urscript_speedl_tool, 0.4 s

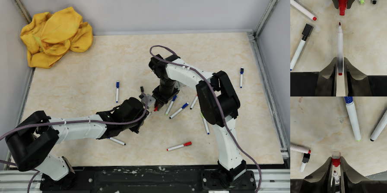R 30 931 466, -5 100 -8, 69 -2 -72, 12. L -45 921 393, 47 72 51, 73 0 -68, 8. Camera 975, -3 87 48, 100 3 0

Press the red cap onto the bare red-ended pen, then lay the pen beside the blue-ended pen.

speedl(in_tool([-0.002, -0.002, 0.000, 0.00, 0.00, 0.00]), a=5) # right
rq_move(255) # right
speedl(in_tool([0.000, 0.000, 0.000, 0.00, 0.00, 0.00]), a=5) # left
rq_move(255) # left
